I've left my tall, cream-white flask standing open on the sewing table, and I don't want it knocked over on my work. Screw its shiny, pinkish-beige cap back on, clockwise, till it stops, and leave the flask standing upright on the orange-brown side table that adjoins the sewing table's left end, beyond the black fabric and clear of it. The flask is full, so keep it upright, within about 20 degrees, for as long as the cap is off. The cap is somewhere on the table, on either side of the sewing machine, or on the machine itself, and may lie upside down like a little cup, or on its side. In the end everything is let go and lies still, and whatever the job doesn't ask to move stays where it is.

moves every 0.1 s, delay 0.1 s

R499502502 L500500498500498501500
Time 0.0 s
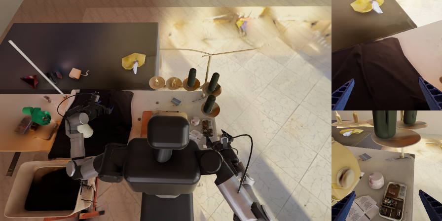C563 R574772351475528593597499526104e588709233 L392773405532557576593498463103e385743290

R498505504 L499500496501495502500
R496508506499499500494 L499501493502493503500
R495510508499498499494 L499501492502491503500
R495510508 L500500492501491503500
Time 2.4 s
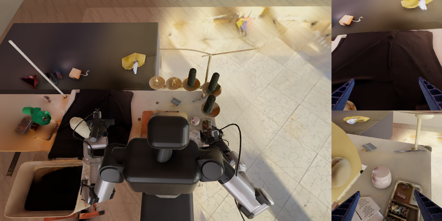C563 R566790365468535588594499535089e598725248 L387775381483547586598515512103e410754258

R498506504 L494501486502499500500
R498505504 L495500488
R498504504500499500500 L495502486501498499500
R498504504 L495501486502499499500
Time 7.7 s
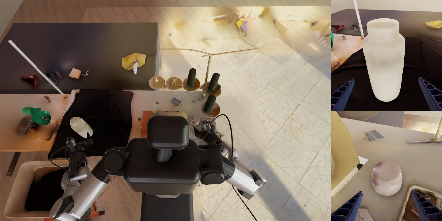C563 R557807380460541582590500543080e603738270 L353777349473524593596500528103e396714239

R496504507 L495503513
R496504507 L495503513
R497503507 L495503512501500500500
R497504507 L495502513
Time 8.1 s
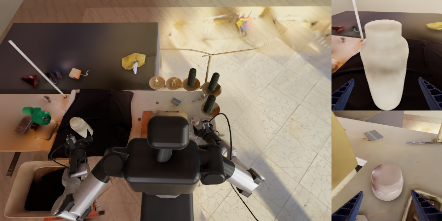C563 R555809382460541582590500543079e602740273 L351778354472522593596500528103e394719242

R496504508 L496503513
R495504508 L496503514501500501500
R496503507 L496502510
R497504507 L497503510
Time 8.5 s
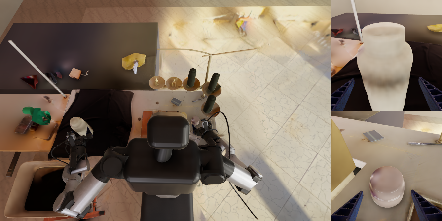C563 R554810385460541582590500543079e602742276 L350779360472521594596500528103e392723245

R496504508 L496504512
R495505509 L496503514
R497503506 L497502509
R497503506 L498503509
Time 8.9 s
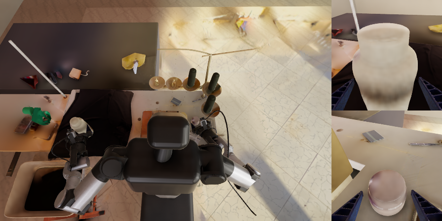C563 R552812388460541582590500543079e601744279 L348780364472521594596500528103e391726248

R496504508 L497504511
R496503507 L498502510
R499502503 L498501505
R499502501 L499501502
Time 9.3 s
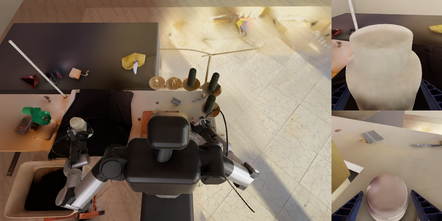C563 R551813391460541582590500543079e600745281 L347781368472521594596500528103e390728251

R499501501500500500460 L499501501500500500460
R499500501500500500460 L500501500500500500460
R500500500500500500460 L500500500500500500460
R500500500500500500460 L500500500500500500460
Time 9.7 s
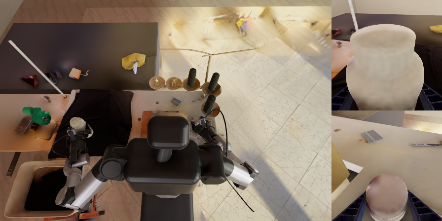C563 R551813391460541582590500543063e600745281 L347781368472521594596500528089e390728251

R500500500500500500460 L500500500500500500460
R500500500500500500460 L500500500500500500460
R500497499 L500498500
R501494498 L500495500
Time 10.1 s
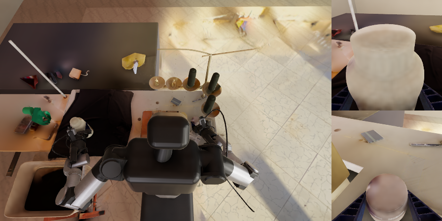C563 R551813391460541582590500543063e600745281 L347781368472521594596500528089e390728251

R503493495501500500490 L500493500
R505494492502500500490 L500491501
R504496491 L499490501
R503496492501500501490 L499488502
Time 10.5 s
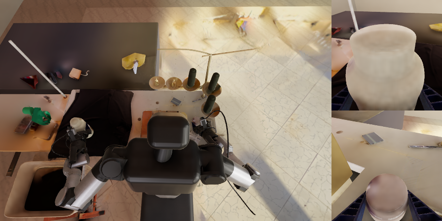C563 R552811389460540583590500543063e600744278 L347781368472523593596500528089e390728251

R503495493 L499487503
R504496494 L499487504
R502497497 L498489503
R502498497501500500490 L498489503
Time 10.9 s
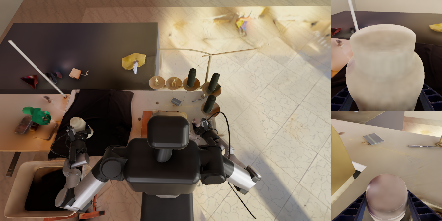C563 R553809387460539583590500543063e601743275 L347780368472523593596500528089e390727250

R502498495 L499488503
R502498495 L499488504
R501497496 L499489503
R502497496501500500490 L498489503
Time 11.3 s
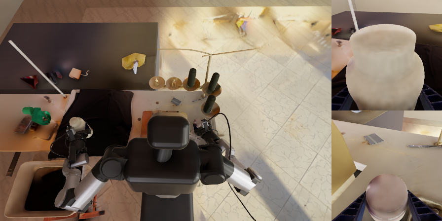C563 R554809385460538583590500543063e601742274 L347779368472523593596500528089e390727250

R503498495 L498489503
R502498496 L499489504
R501497496 L499489504
R501497496501500500490 L499488504
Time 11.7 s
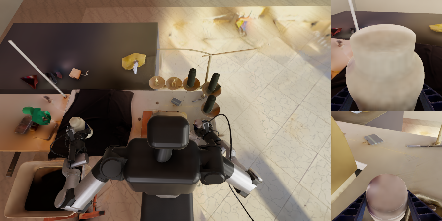C563 R555808383460537584590500543063e600742271 L347779367472523593596500529089e391727249

R502498496 L499488503
R502498496 L499488503
R502497496501499500490 L498489503
R502497496 L498489503
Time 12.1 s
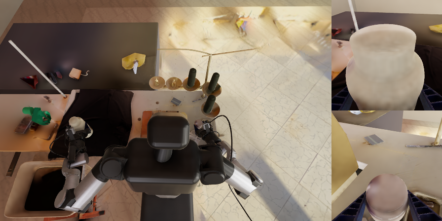C563 R555807382460537584590500543064e600741270 L347778367472523593596500528089e391726249

R502499498 L499490503
L499490504
L499491504
L499491504
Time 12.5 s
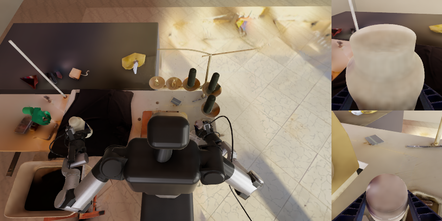C563 R556807381460536584590500543064e600740269 L347777367472523593596500529089e391726249

L500493503
L500495502
L500497501
hold
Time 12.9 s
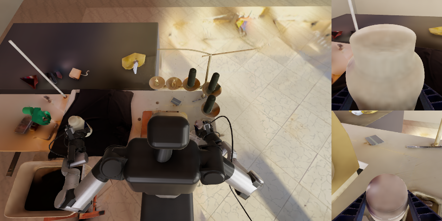C563 R556807381460536584590500543064e601740269 L347775368472521594596500528089e390726249

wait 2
R500495497502499501490 L502499500500502500490
R499489494503498502490 L505499500500504500490
R500490494502498502490 L506503499499504500490
R499489494503498502490 L506506497498503500490
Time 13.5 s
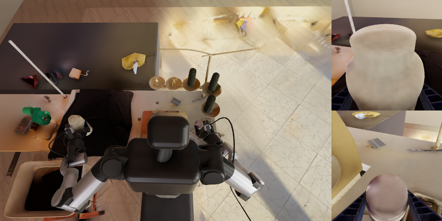C563 R556804380457533584589500545064e601739267 L348774369475520595597500525089e388723250

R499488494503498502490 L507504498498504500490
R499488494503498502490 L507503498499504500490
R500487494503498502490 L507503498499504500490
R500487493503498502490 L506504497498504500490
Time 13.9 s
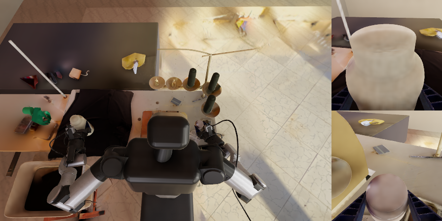C563 R555799377454528584588500548062e601737265 L351774369481520596598500520089e385719251

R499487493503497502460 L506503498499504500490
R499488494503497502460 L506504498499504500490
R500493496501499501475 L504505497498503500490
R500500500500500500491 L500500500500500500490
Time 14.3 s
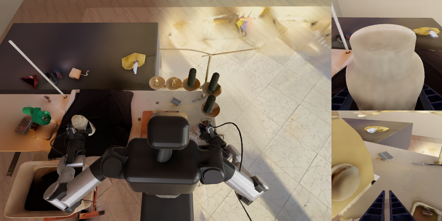C563 R555793375450523583586500552004e602735263 L354773369486520597599500514089e383715253

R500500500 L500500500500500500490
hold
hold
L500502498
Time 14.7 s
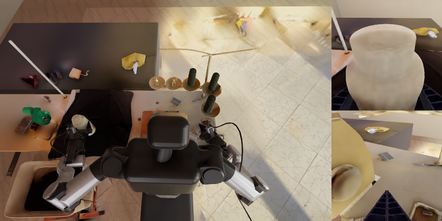C563 R554793374449523583585500552000e602734262 L354773370487520597599499514089e383715253

L500502499
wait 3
R501502499498500497540
R501503498496499495540
R500504496494498491540
R501507495492498488540
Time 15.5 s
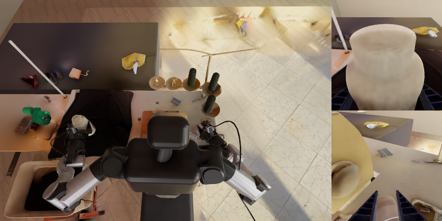C563 R555794374450527582585498552031e604732263 L354773369487520597599500514089e383714253

R499504496494499492537
R498503497495499492522
R499504497494499491507
R499502498494498491500
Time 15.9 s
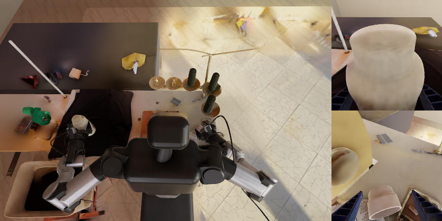C563 R556797372456545578584490554081e610724268 L354773369487520597599500514089e383714253

R498501499496498495500
R498501499496498495500
R500504497495499493500
R499502498495499493500
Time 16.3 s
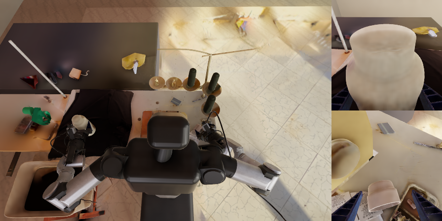C563 R557798371459555573581485556081e614718275 L354773369487520597599500514089e383714253

R499502498495499494500
R499502498493496492500
R499503497490495490500
R499501500493496492500
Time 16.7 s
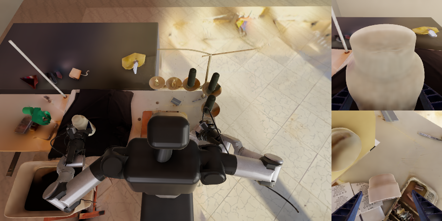C563 R558800370465567565578482560081e617712284 L354773369487520597599500514089e383714253

R498500499492495492500
R500503497488495489500
R500500500488494488500
R499500500488494489500
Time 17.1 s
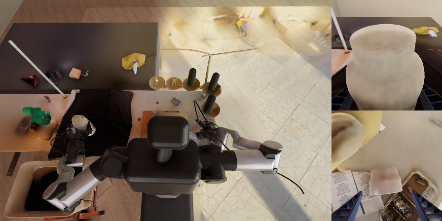C563 R558802368472581551571481568081e618706297 L354773369487520597599500514089e383714253

R499500501491495492500
R498500502494497495500
R499500502498499498500
R498499503
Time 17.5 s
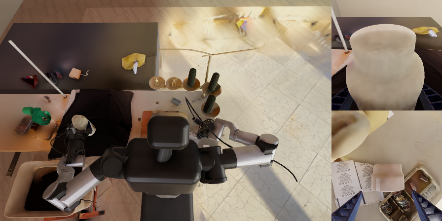C563 R558802367479589539564483575081e616707305 L354773369487520597599500514089e383714253

hold
hold
hold
R499504501
R499507502
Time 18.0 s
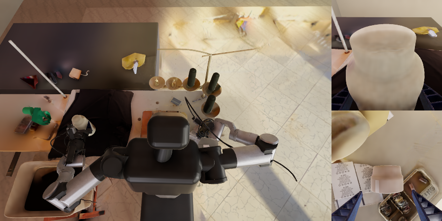C563 R558802368478589540564482575081e616708305 L354773369487520597599500514089e383714253

R498510504
R498512505
R498512505500501500500
R498512506500501500495
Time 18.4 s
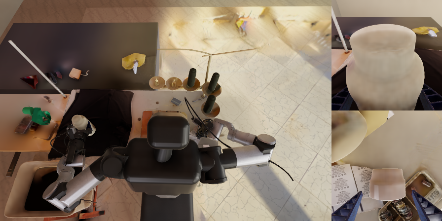C563 R557807369478589540565483574081e615712306 L354773369487520597599500514089e383714253

R498513506500500500495
R498511506
R497510505
R497510505
